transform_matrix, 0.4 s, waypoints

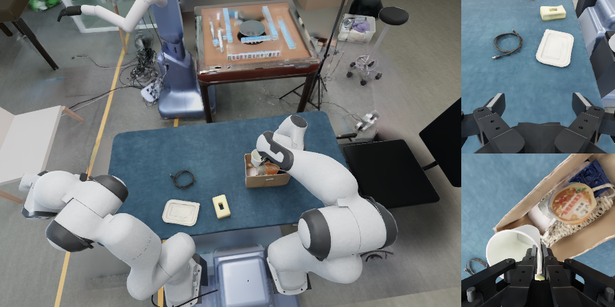R 435 -204 228, 7 29 -96, -67 -69 -26, 5. L 348 547 197, 1 -71 -71, -100 -2 0, 85. Camera -101 -3 1233, 50 -3 -86, -11 -99 -3
right matrix: 0.737 -0.672 0.070 0.435 -0.660 -0.694 0.287 -0.204 -0.144 -0.258 -0.956 0.228; gripper: 0.005
left matrix: 0.018 -1.000 0.013 0.348 -0.706 -0.022 -0.708 0.547 0.708 0.004 -0.706 0.197; gripper: 0.085

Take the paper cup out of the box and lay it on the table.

right matrix: 0.740 -0.669 0.073 0.431 -0.657 -0.695 0.293 -0.202 -0.145 -0.265 -0.953 0.299
left matrix: 0.016 -1.000 0.014 0.348 -0.705 -0.022 -0.708 0.547 0.709 0.001 -0.706 0.197
